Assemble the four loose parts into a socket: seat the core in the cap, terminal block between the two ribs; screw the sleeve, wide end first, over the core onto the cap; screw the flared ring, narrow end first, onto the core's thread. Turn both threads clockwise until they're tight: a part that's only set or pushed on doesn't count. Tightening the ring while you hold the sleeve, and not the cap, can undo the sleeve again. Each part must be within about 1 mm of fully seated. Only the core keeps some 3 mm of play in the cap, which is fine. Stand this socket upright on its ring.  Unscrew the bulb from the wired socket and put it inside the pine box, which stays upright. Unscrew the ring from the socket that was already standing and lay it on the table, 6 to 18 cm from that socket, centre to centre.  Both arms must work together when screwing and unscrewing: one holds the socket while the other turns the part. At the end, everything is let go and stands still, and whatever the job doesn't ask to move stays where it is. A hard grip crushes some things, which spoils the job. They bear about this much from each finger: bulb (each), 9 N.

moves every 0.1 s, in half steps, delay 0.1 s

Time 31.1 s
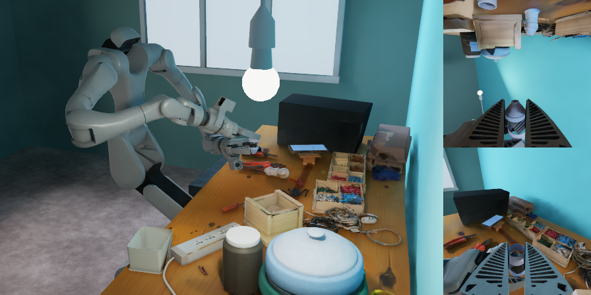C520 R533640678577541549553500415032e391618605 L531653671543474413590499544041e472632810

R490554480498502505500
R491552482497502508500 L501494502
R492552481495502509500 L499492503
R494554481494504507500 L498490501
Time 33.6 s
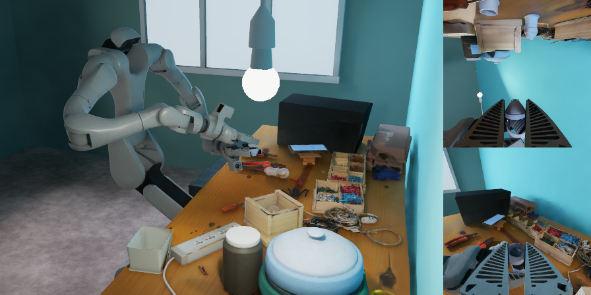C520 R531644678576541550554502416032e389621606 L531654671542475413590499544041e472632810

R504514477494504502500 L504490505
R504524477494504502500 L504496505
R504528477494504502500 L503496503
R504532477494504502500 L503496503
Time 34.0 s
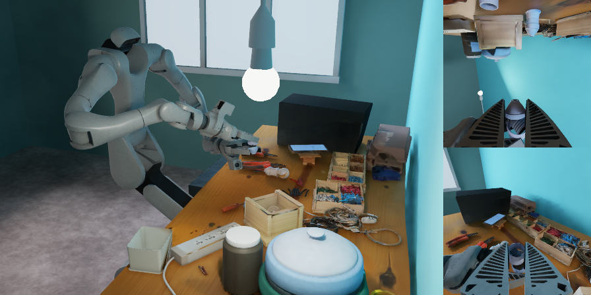C520 R531643678576541550555501416032e390620606 L531653671542475413590499544041e472632810

R502538478495506504500 L503496503
R501544476495506504500 L502496504
R500548474495504504500 L501496502
R498548473494504507500 L501494502
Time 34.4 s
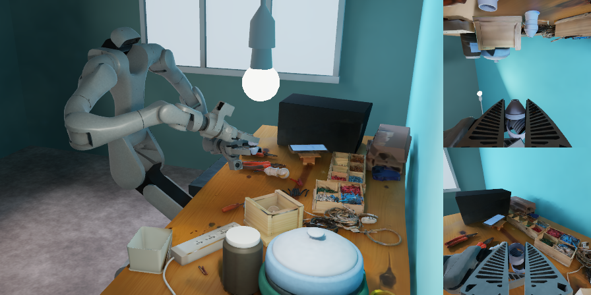C520 R532644679577540551555501416032e389621606 L531654671543475413590500544041e472631810

R498548473494506507500e492512507 L498492501
R498546473494506507500e492512507 L498490501
R496546474494506507500 L498490501
R495544472493504509500 L498488501
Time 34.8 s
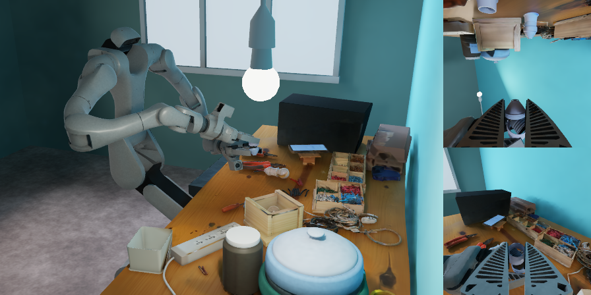C520 R532645679577539550554501416032e389622607 L532654671543476413590499544041e472631810

R498542473493504509500 L498486501
R498542473492504507500 L498486501
R498542473494506507500 L498486501
R498542473494506507500 L498486501
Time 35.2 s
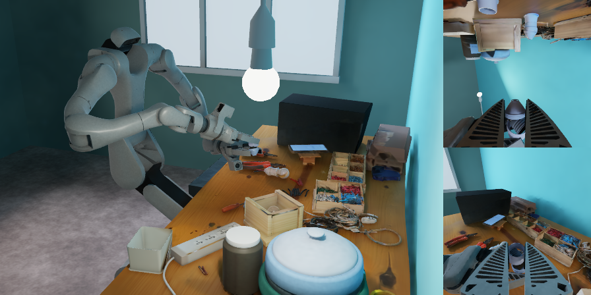C520 R532645679577539551555501416032e389622607 L531655671543476413590499544041e472631810

R498542473494506507500 L498486501
R498540473494504507500 L498486501
R496540474494504507500 L498486501
R496540474494506507500 L498484501
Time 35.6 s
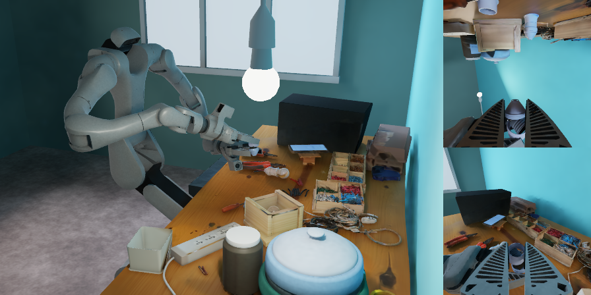C520 R532645679577539551555501416032e389622607 L532655671543476413590499544041e472631810

R498540473492506507500 L498484501
R498540473492504507500 L498486501
R496540474494504507500 L498484501
R496540474494504507500 L499484503
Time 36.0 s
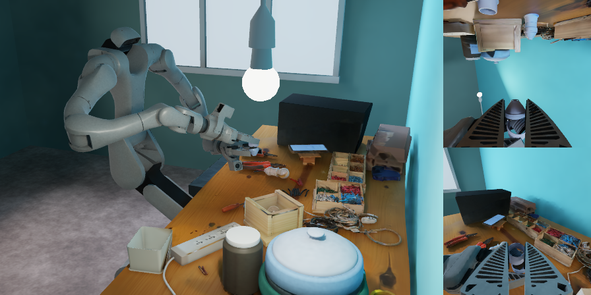C520 R532645679577539551555501416032e388622607 L531655671543476413590500544041e472632810

R498540473494506507500 L499486503
R498540473494506507500 L498486501
R498540473492506507500 L499484503
R498540473492504507500 L499484503
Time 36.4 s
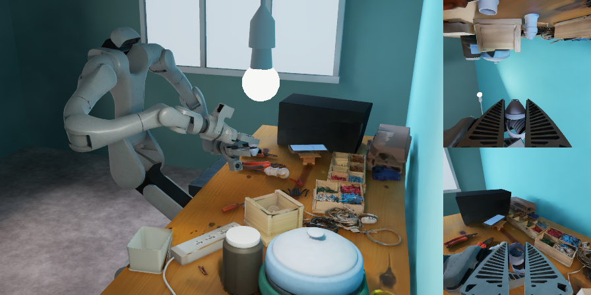C520 R532645679577539550554501416032e388622607 L531655671543476413590499544041e472632810

R498540473495504509500 L498484501
R498540473495506509500 L498484501
R498540473494506507500 L499484503
R498540473492504507500 L499484503
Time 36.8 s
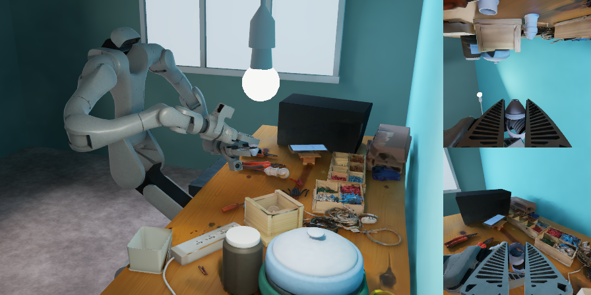C520 R532645679577539551555502416032e389622607 L531655671543476413590499544041e472632810

R498540473492504507500 L499484503
R496516474492504507500 L499484503
R496494474494506507500 L499484503
R498500475493506505500 L502486504
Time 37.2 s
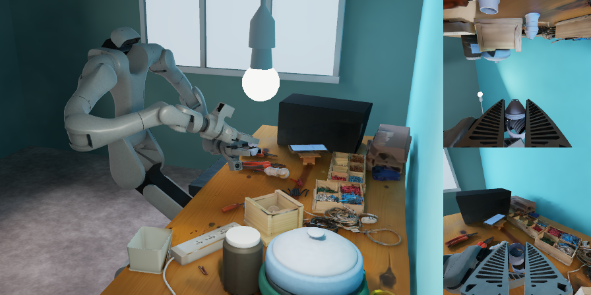C520 R531644678576541550554502416032e389622606 L531654671542475413590499544041e472632810

R502514478493504503500 L506496504
R504522477494504502500 L509500505
R504526477494504502500 L509500505
R504530477494504502500 L507500506
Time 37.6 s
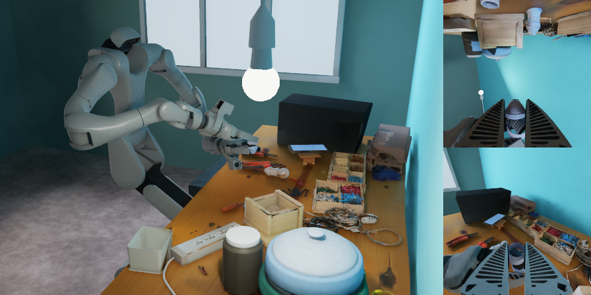C520 R531643678576542550554502416032e389621606 L530652671542474413590499543041e472632810

R504536477495504504500 L506500504
R501540476495504504500 L506500504
R500544474495504504500 L504500505
R498546473495506504500 L503498503
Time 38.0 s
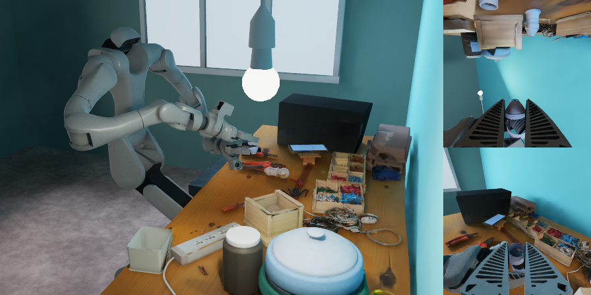C520 R531643678576540550555501416032e389621606 L531653671542475413590499544041e472631810

R498546473494506507500 L503496503
R498544473494506507500 L502494504
R498542473494504507500 L502492504
R498542473494504507500 L503492503
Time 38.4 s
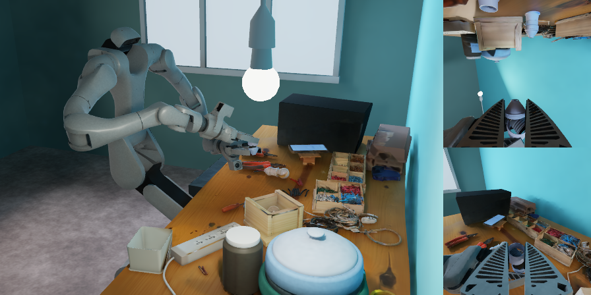C520 R531644678577539551555501416032e388622606 L531654671542475413590499544041e472632810

R498540473494506507500 L503492503
R498540473492506507500 L502490504
R498540473492506507500 L502490504
R498540473494504507500 L503490503
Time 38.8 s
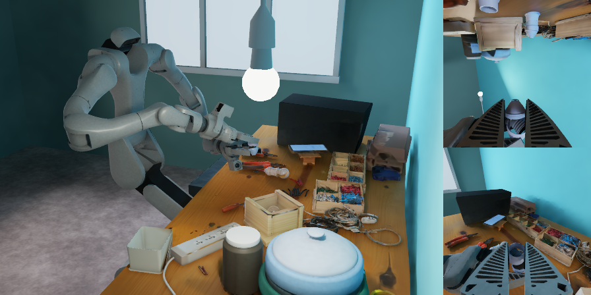C520 R531644678577540550554501416032e388622607 L531654671542476413590499544041e472632810

R498540473494504507500 L503490503
R498540473494506507500 L503490503
R498540473494506507500 L503490503
R498540473494506507500 L502490504
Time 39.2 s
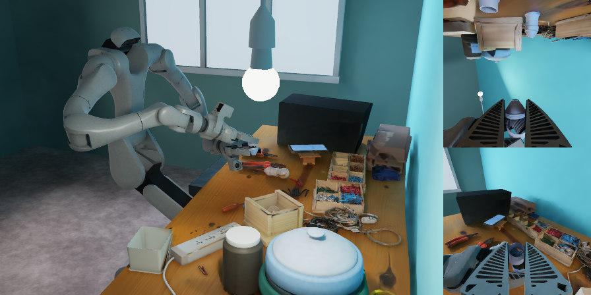C520 R531644678577539551555501416032e388622607 L531654671542476413590499544041e472632810

R498538473492504507500 L502490504
R498538473492504507500 L503490503
R498538473494506507500e498508505 L503490503
R498538473494506507500e496508506 L502490504
R498540475494504507500 L503490503
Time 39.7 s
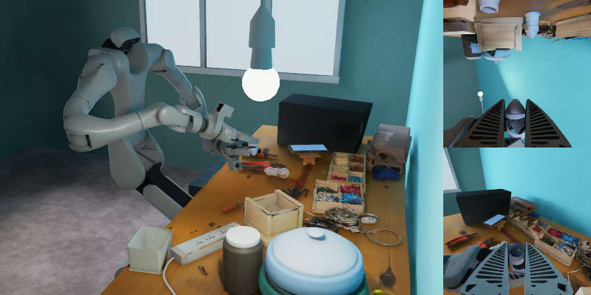C520 R531644678577540551554502416032e388622607 L531654671542476413590499544041e472632810

R498540475492504507500 L503490503
R498538473492504507500 L502490504
R498538473494506507500 L502488504
R498538473494506507500 L502488504
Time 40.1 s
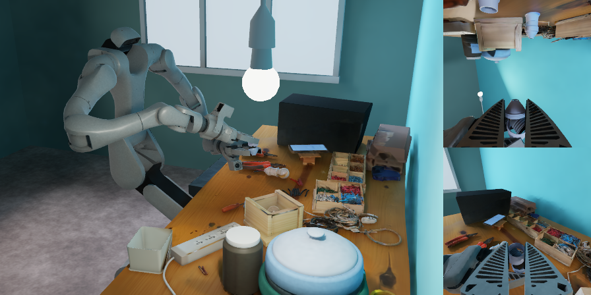C520 R531645678577540551555501416032e388623607 L531654671542476413590499544041e472632810

R498538473494504507500 L502488504
R498538473494504507500 L502488504
R498538473494506507500 L502488504
R498538473493506505500 L503488503
R498538473494506507500 L503488503
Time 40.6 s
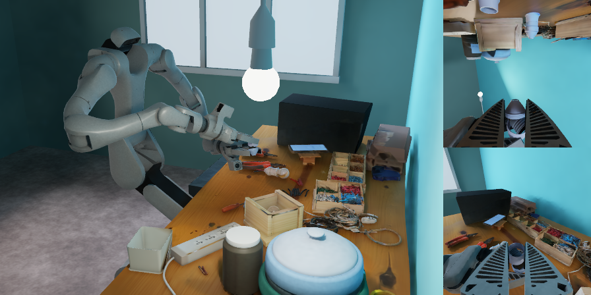C520 R531645678577539551554502416032e388623607 L531654671542476413590499544041e472632810

R498538473492504507500 L502488504
R498538473492504507500 L502488504
R501516476492504507500 L503488503
R502496478494506507500 L503488503
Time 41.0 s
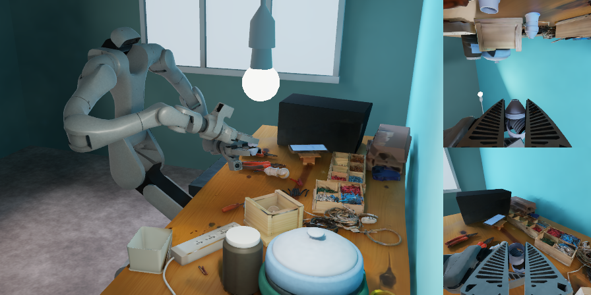C520 R531645678576541551555502416032e389622607 L531654671542476413590499544041e472632810

R502500478493506505500 L504488505
R504512479494504502500 L507496506
R504520479496504502500 L507500506
R504524479496504502500 L507500506
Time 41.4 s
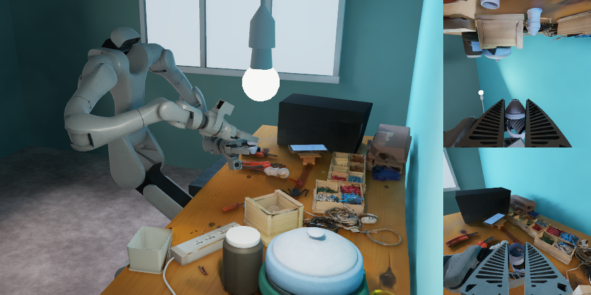C520 R531643678576542550554502416032e390622607 L530652671542474413590499543041e472632810

R504530479494504502500 L507500506
R504534477494504502500 L506500504
R501540476495504504500 L504500505
R500544474495504504500 L503500503
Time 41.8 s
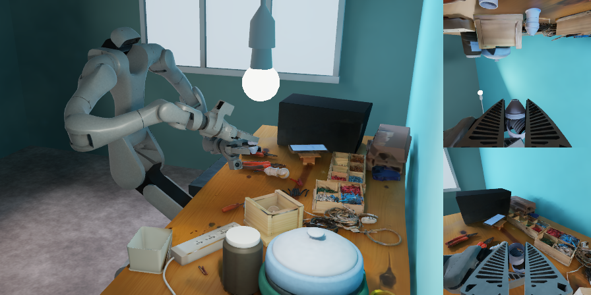C520 R531643678576541550554501416032e389622607 L531653671542475413590499544041e472632810

R500544474495504504500 L503498503
R498546473494506507500 L502496504
R498544473494506507500 L501494502
R498542473494506507500 L501494502
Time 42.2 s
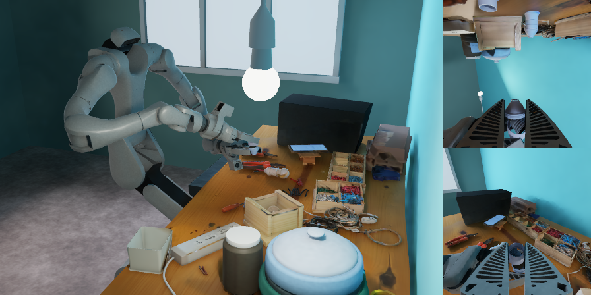C520 R531644678577540551555501416032e389623607 L531654671543475413590499544041e472631810

R498540473494506507500 L501492502
R498540473494504507500 L501492502
R498540473494504507500 L501490502
R498538473494506507500 L501490502
R498538473494506507500 L502490504
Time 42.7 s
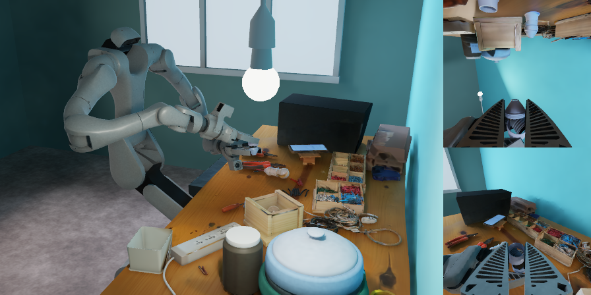C520 R531644678577539551555501416032e388623607 L531654671543476413590499544041e472632810

R498538473494506507500 L502490504
R499532477494504507500 L501490502
R499526481494504507500 L501490502
R498520486494506507500 L502490504
R500514489493504505500 L502490504
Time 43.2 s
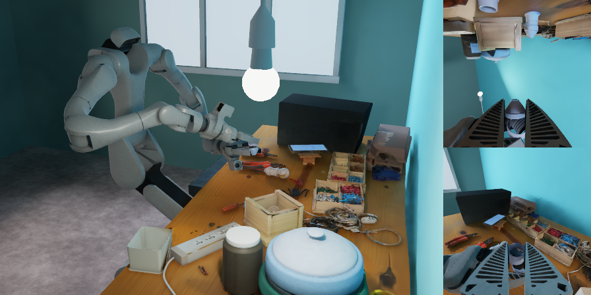C520 R531644678577541550554502416032e389623607 L531654671543476413590499544041e472632810

R500508494493502505500 L502490504
R499502498495502504500 L501492502
R500500500 L501494502
R498498501
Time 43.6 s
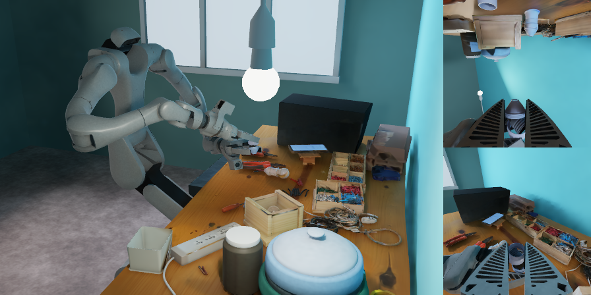C520 R532643679577542548553500415032e391623607 L531653671543475413590499544041e472631810

R498498501
R499498503
R499496503 L500506500
R499492503 L500506500
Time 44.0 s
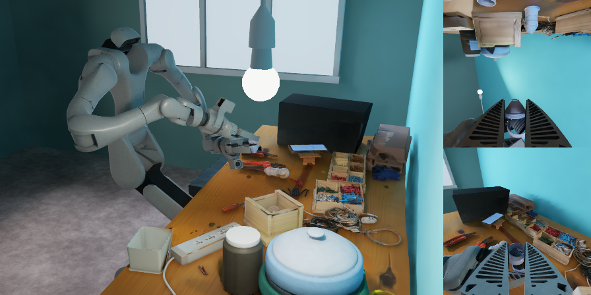C520 R532642679577543547553500415032e393622607 L531652672542474413590499544041e472631810

R498488501 L500506500
R500482500 L500506500
R502478499 L499508498
R502474499 L499506498
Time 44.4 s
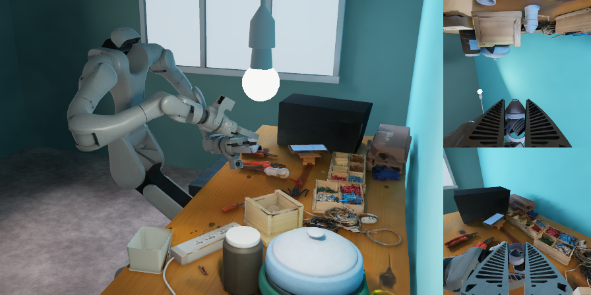C520 R531640680576544548553501415032e394622607 L531651672542473413590499544041e472631810

R502470499 L500506500
R502468499 L500506500
R502478499e512504504 L500506500
R502490499e507508506 L500504500
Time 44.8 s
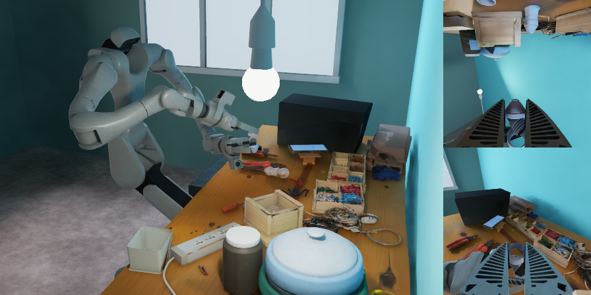C520 R532634679577544547553500415032e396621606 L531652672543474413590499544041e472632810

hold
R500504500
hold
hold
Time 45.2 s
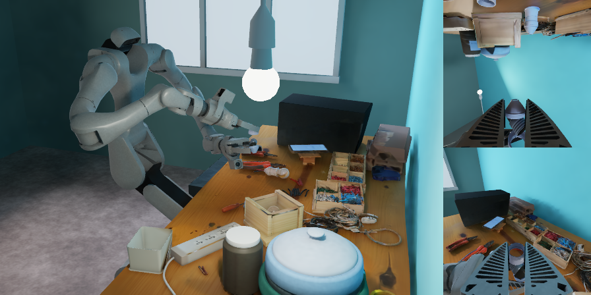C520 R532634680576544548553500415032e397621607 L531652671543474413590499544041e472632810

hold
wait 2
R483504485
R466506471
R444520454501502502500
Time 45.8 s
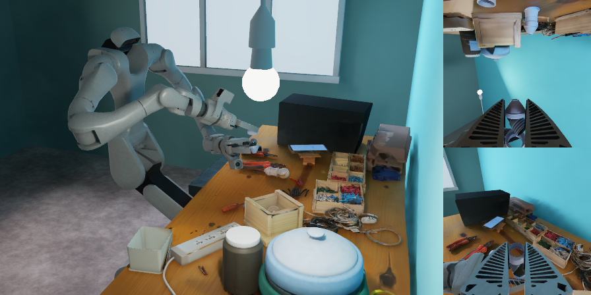C520 R530633678577543547553500415032e393620606 L531652672543474413590499544041e472631810

R429528447
R429562458500512504500e386482508
R436588470500522506500e402530536
R444624495504534509500
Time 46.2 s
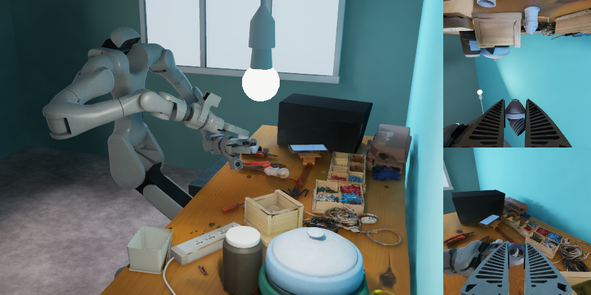C520 R519637665582542539545497411032e372616606 L531652672543474413590499544041e472631810

R455640512506542508500
R469620519505544502500e450602588
R478606515504544500500e460610607
R482602518506544500500
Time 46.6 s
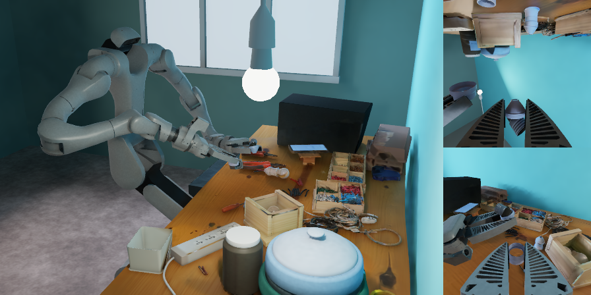C520 R512663665588545515518498402032e361630619 L531652672543474413590499544041e472631810

R486602514504544498500
R495598513504534498500
R500592515504522498500
R503584512502510499500
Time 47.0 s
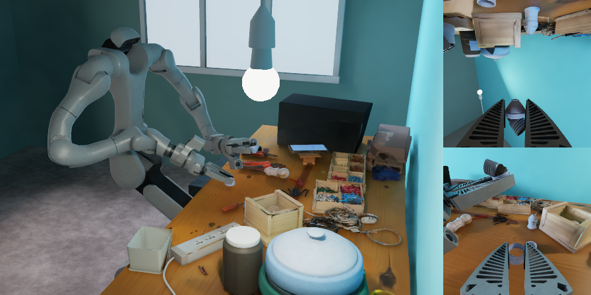C520 R510684668589544492492499400032e356645640 L531652672543474413590499544041e472631810

R506580515e496518549
R506552508e497512536
R499534507
R500516504
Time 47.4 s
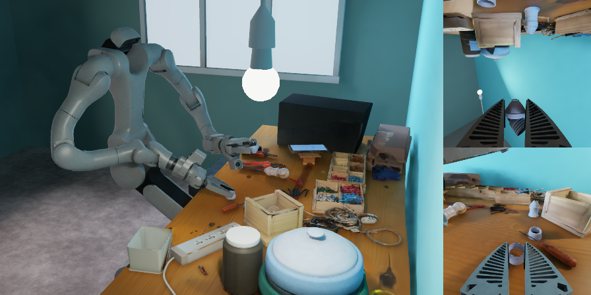C520 R511698670589544490489499401032e355648648 L531652672543474413590499544041e472631810

R499510503
R499504503
hold
R500502504
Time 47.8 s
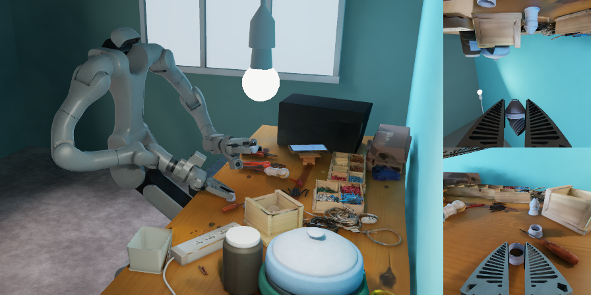C520 R511699670589544490489499401032e355648649 L531652672543474413590499544041e472631810

R500502504
hold
hold
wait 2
R499500503503500501517
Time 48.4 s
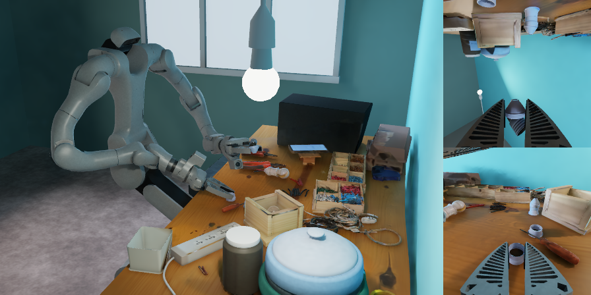C520 R510699670589544490489499401032e355648649 L531652672543474413590499544041e472631810

R499500503503500501517
R502498499500500500510
hold
R497476497
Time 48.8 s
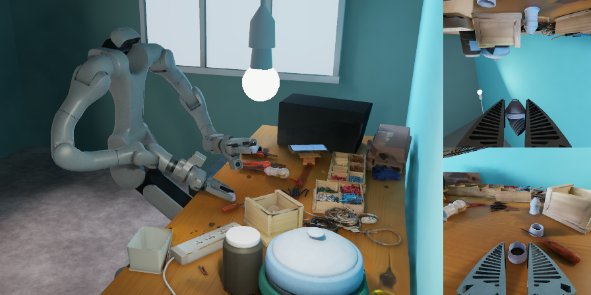C520 R510700670589544490489500401047e355648648 L531652672543474413590499544041e472631810

R495456498
R493436494493492505500
R495422493489482509500
R506414489480468510500
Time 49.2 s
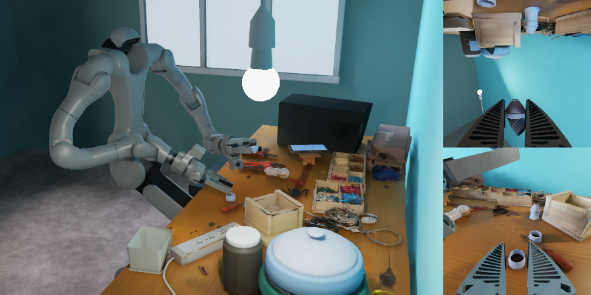C520 R509688670588547494495497400047e358646642 L531652672543474413590499544041e472631810

R512416487474458515500
R514416481470456517500e593478416
R516412481471456514500e614470419
R517414482472458516500
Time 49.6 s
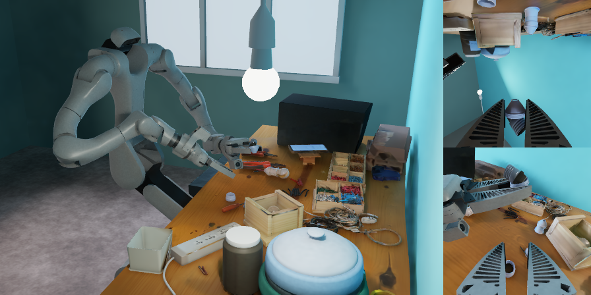C520 R510673669580559512527482405047e374639625 L531652672543474413590499544041e472631810

R520410475469458515500
R528402467470458512500e630380395
R527402465470460512500e612350398
R536398461470462510500
